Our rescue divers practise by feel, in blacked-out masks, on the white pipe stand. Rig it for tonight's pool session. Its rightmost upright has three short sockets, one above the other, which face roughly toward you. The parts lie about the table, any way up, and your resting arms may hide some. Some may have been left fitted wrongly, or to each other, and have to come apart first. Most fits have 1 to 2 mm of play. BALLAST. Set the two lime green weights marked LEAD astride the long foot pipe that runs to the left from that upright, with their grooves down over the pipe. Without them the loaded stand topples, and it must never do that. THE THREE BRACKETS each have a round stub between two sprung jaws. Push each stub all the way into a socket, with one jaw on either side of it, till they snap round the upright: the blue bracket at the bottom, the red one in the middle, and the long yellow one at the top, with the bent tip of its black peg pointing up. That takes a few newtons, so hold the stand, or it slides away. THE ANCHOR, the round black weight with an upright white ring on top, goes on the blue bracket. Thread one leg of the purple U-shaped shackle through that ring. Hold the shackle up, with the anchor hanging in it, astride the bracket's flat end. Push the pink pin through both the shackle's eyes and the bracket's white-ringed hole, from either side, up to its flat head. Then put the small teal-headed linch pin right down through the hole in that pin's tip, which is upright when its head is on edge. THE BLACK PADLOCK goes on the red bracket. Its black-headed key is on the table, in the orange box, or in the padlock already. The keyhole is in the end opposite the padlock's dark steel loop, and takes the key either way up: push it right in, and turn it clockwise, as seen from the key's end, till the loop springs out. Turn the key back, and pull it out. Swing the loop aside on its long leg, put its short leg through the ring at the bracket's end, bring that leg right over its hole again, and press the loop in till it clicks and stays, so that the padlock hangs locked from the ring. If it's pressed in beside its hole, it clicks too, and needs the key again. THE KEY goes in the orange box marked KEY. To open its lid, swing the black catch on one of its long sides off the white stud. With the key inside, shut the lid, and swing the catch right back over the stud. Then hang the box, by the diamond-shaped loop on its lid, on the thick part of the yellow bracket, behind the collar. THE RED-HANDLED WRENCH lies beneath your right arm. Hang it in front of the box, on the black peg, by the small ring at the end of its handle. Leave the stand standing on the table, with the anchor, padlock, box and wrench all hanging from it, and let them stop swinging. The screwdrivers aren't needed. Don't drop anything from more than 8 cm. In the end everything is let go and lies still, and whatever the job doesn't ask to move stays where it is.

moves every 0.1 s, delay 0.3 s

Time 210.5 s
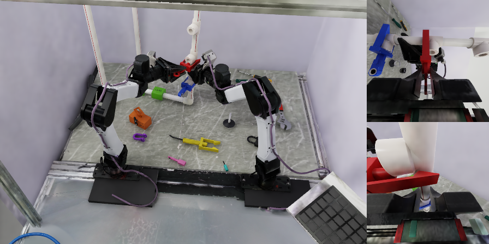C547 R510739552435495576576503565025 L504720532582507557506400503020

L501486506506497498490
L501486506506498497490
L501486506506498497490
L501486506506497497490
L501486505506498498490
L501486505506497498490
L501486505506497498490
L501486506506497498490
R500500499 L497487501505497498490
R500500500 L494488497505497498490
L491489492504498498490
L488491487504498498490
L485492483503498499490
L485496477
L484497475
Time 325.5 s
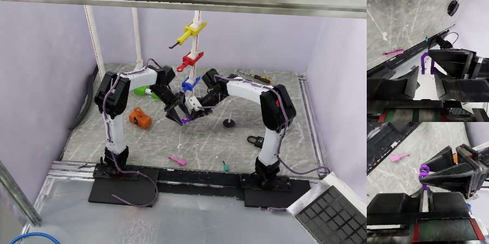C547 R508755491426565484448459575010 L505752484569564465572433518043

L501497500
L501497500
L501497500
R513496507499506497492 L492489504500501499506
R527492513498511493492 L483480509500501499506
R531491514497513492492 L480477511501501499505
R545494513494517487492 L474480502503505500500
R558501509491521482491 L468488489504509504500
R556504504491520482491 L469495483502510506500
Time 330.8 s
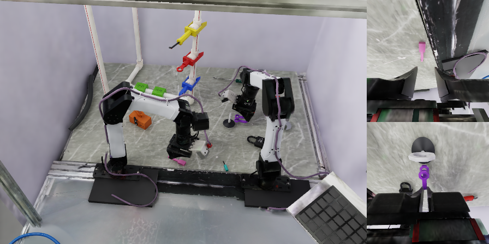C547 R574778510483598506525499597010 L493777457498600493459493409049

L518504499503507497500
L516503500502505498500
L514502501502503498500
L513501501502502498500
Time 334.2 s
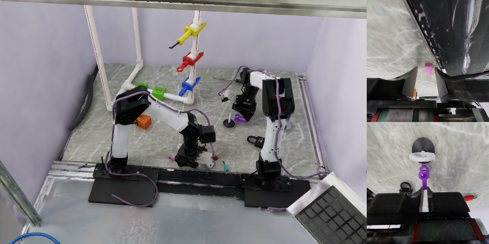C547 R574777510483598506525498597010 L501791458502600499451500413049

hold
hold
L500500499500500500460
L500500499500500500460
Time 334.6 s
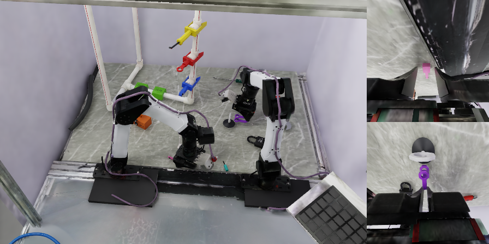C547 R574777510483598506525498597010 L500792458500600499452499412049

L500500499500501500464
L500500500500501500482
L500500500500501500482
L500500500500501500482
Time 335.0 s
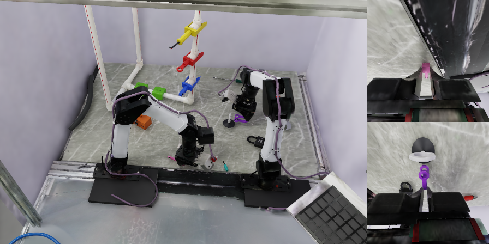C547 R574777510483598506525498597010 L500792457500600499452499412019

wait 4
L500491500
L500481500
L500472500
L502463500
L505465501
L506471501500500496490
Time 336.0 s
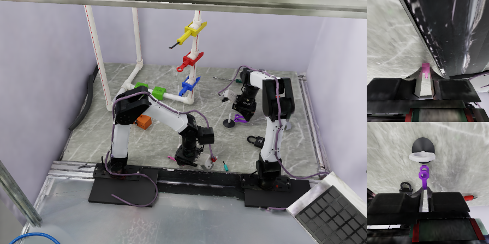C547 R574777510483598506525498597010 L498792457498600498453498412019

L503481500
L503485500
L504486500
L505486501
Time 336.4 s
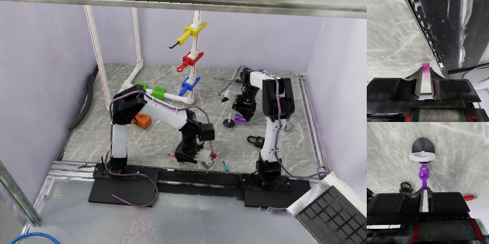C547 R574777510483598506525498597010 L499786457499600498452498412019

L506487501500500497490
L505490500
L503495500
hold
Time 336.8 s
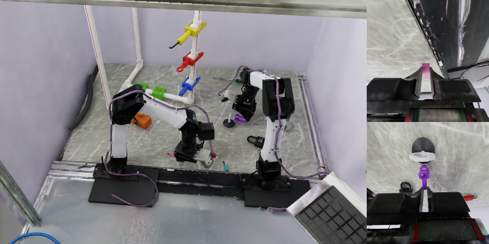C547 R574777510483598506525498597010 L499784457500600498452498412019

hold
hold
hold
hold
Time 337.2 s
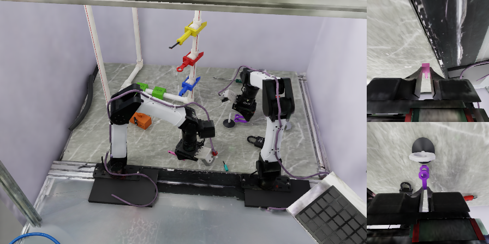C547 R574777510483598506525498597010 L500783457501600499452499412019

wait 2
R499499501501500504491
R498499501501500507491
R497498500502500510491
R497497500503501512492
R499496502503501510492
R499495505504500507492
R499496506504499504491
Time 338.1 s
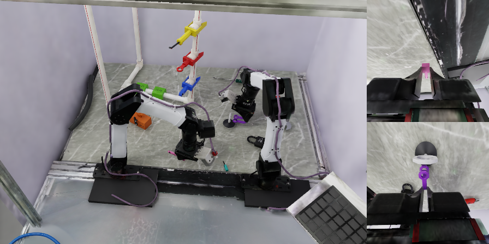C547 R572778508476597505525502597010 L500783457501600498452499412019

R500496506504499502491
R501497505503500502491
R502497505503500501491
R502497504
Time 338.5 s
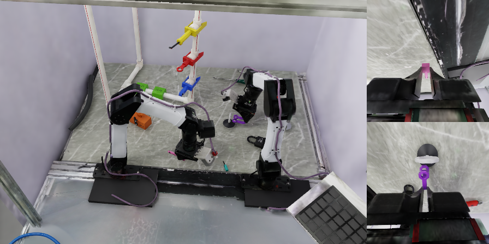C547 R572778508472596506525502597010 L500783457501600498452499412019

R502498503
R502499502
hold
hold
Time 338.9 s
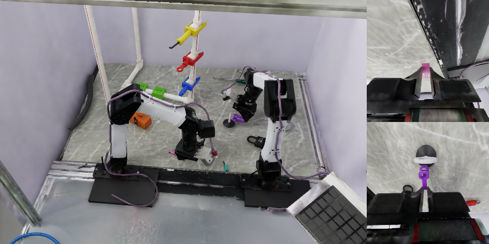C547 R572777509471595508525500597010 L500783457501600498452499412019

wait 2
R496500500
R493499501500500501491
R490498502
R488498503501501502491
R485497504
R482496505
R481496505
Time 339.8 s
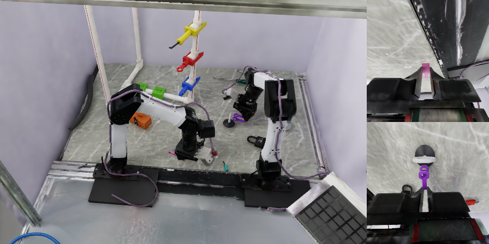C547 R572777510470595508525499597010 L500783457501600498452499412019

R481495506
R480494508
R480493510
R478492511
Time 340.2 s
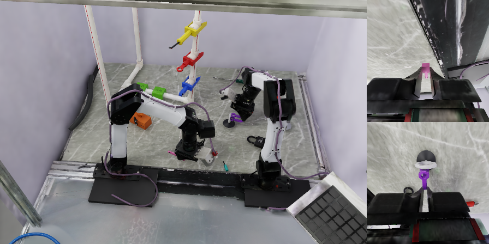C547 R568777509470595508525500597010 L500783457500600498452499412019

R478493512
R480494511500502503491
R482496510500503506491
R486499508502502513491
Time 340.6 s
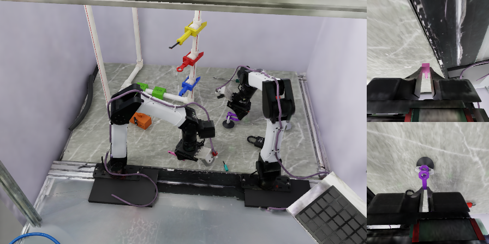C547 R563774511469594510525498597010 L500783457500600498452499412019

R488500508504501520491
R489500507506500525491
R492498507508500527491
R490493508510499528492
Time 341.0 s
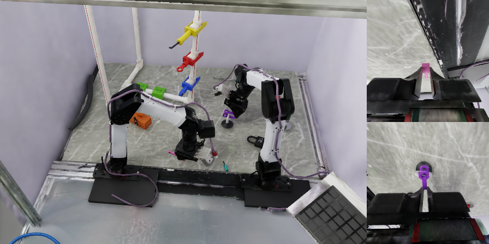C547 R560774512461592511526499597010 L500783457500600498452499412019

R487491509512497529492
R487490509512497530492
R487489509512497530492
R487486509513497531492
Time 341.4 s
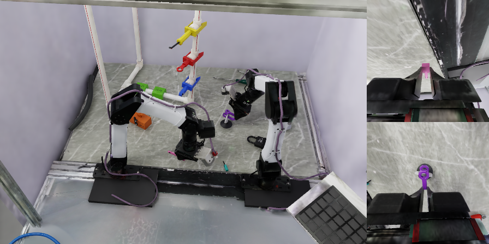C547 R560776511442580516529502596010 L500783457500600498452499412019

R487483509513496531491
R488475507512496529491
R489468507511496526492
R490463504509497523491
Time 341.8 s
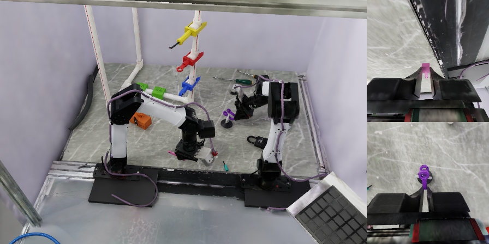C547 R560776512424561522530503595010 L500783457500600498452499412019

R490459502507497521491
R490465501506497516491
R490471500505497512491
R491478500503497509491
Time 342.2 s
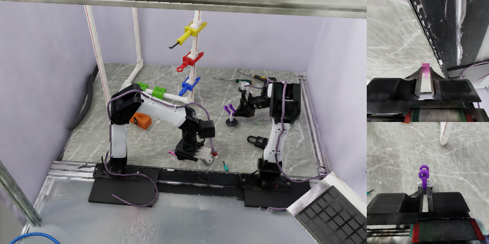C547 R559770514414544526530501596010 L500783457500600498452499412019

R493483501502497507491
R494485501502498506491
R494485502502498506491
R495486503502498505491
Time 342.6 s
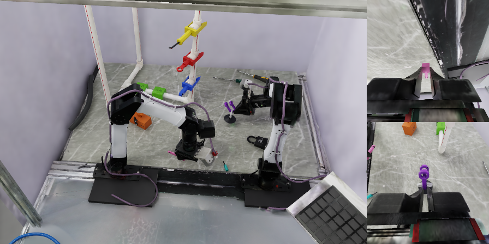C547 R558766513412539526529500596010 L500783457500600498452499412019

R496488504502499504491
R498492503502499502491
R499497501
hold
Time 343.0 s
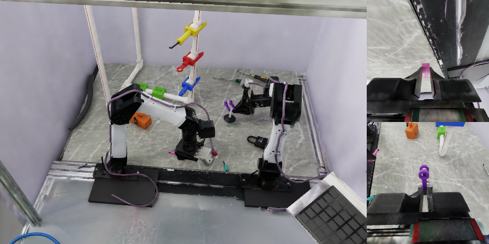C547 R557764514410534526527500596010 L500783457500600498452499412019

hold
hold
hold
hold
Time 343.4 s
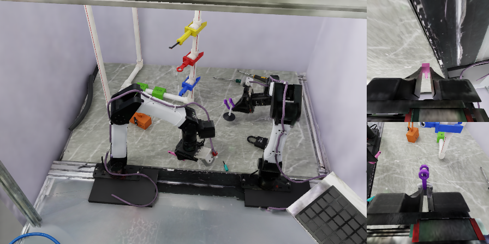C547 R557763514409533525527500596010 L500783457500600498452499412019

R490502501500502502491 L498497507497494495490
R478503501501503503491 L496493515495488490490
R469504502502505505491 L493490521492483486490
R463505502502506506491 L492486525491481482490
R465504508503508507491 L495483523490481480490
R468503513504511506491 L496485520490481480490
R470501517505513505491 L497486519490482480490
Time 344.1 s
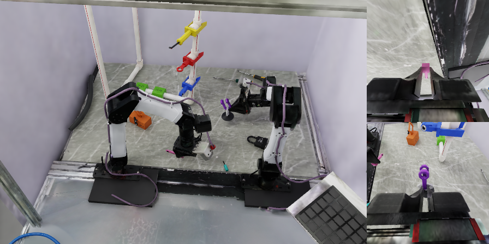C547 R549763512408529527528500596010 L497781463509599494464497407019

R471499519506514505491 L497487519489482480490
R471499519506515506491 L498486520489482479490
R471501520506516506491 L499485520489481479490
R468505519505517507491 L499484519489482479490
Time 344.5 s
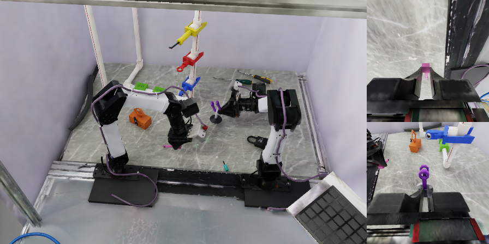C547 R538764511407522529530502595010 L495778471527596489482494402019

R466506519505518508491 L500483518489482478490
R463503520506520510491 L500483518490482478490
R462501521507522511491 L500484518490482479490
R474497521507521510491 L502486512492487483490
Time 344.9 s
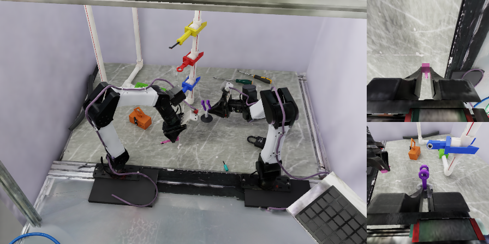C547 R527765512407517534534501594010 L493775479545588488500486401019

R482493524507519508491 L503485513492487482490
R488489527506518507491 L501484514492486481490
R488489529506516506491 L498483518490482479490
R484489528506513505491 L498480522490481478490
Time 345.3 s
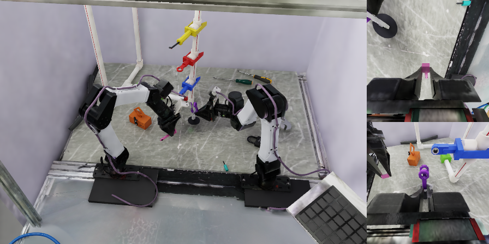C547 R514768513409511539540502592010 L492772485559580490513478403019

R490490525505511505491 L500479522491482477490
R497490521505511504491 L501478522491482477490
R502492517504511504491 L500479521491482477490
R503493515504511503491 L499477522491482477490
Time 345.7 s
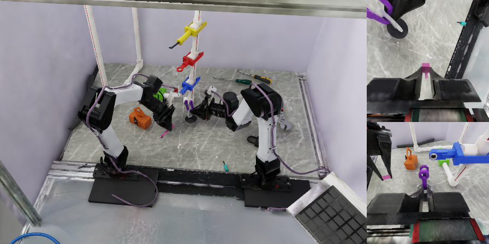C547 R509767517410510543544502590010 L489769492572570496528466410019

R503493515504510503491 L499476523491482477490
R503493514504510503491 L499475524492482476490
R502493513505509503491 L499475524492482476490
R502493512505508503491 L498476524492482477490
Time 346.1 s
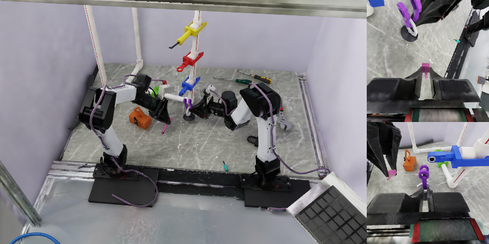C547 R509767518411509545545502589010 L487766499582557506538452421019

R503493510504506503491 L497474525493482477490
R503493507503504502491 L496473527493482477490
R503494504503502502491 L495474527494482478490
R502497502 L495474527494483479490
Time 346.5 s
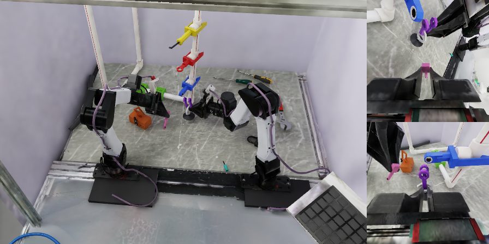C547 R509767520414507550550501586010 L485763507588543519544438435019

L495476527494483479490
R502502500 L493477527493483480490
R502504499 L492478527493482479490
R502504499 L491476529494481479490
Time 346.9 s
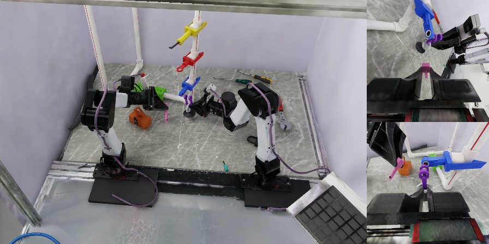C547 R509764521415503552552499585010 L484758515590529533543426448019

R501504499 L490476530494479480490
R500504498 L488475532494478480490
R500503499 L487474533494477480490
R500502499 L487475533494476480490
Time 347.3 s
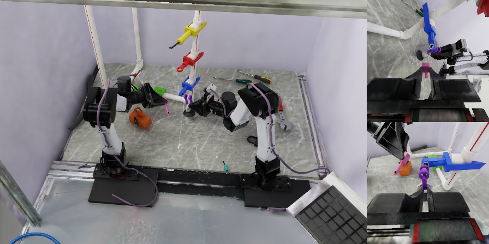C547 R509764521415503552552499585010 L482755521588518545536414464019

R501502499 L486476532494476480490
R500502499 L485476532494476480490
R500502499 L485476532494476480490
R500502499 L485476531494476480490
